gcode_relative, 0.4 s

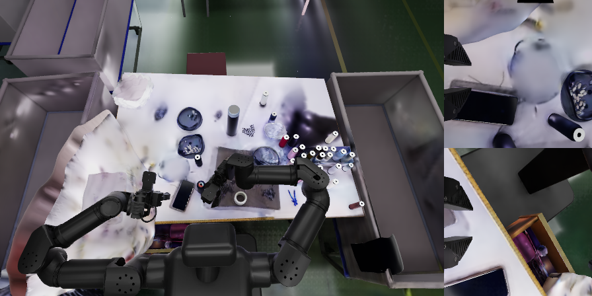R 268 7 353, -35 24 -91, 55 83 1, 37. L 307 229 380, 30 -5 -95, -18 -98 0, 31. Camera 64 -36 1487, 39 -2 -92, -4 -100 1

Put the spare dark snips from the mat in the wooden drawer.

T1 G91 G1 X32.0 Y-36.1 Z-29.0 A-0.4 B0.3 C4.2 S37.9
